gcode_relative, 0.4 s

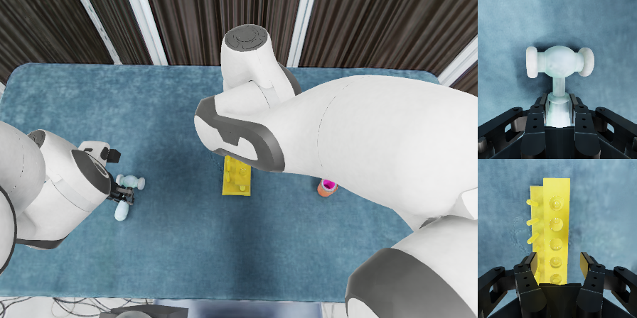R 509 29 141, 0 0 -100, 7 -100 0, 54. L 337 344 25, -1 -19 -98, -5 -98 19, 25. Camera 137 -2 859, 38 5 -92, 10 -99 -1

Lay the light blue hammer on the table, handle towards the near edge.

T1 G91 G1 X0.0 Y0.0 Z0.0 A0.0 B0.0 C0.0 S54.0
T2 G91 G1 X0.2 Y0.0 Z0.1 A0.0 B0.0 C0.0 S0.0
